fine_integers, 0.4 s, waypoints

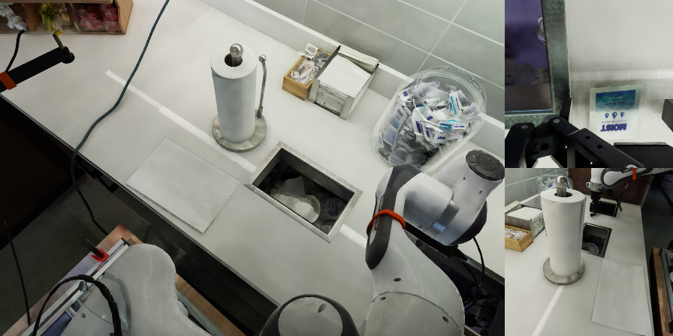R 593 -343 6, 0 1 -100, -1 100 1, 87. Camera 122 -180 853, 36 28 -89, 63 -78 1
59339,-34334,583,183,-31366,-105,8717

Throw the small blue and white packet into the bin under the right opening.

59373,-34430,587,287,-31403,-37,8760
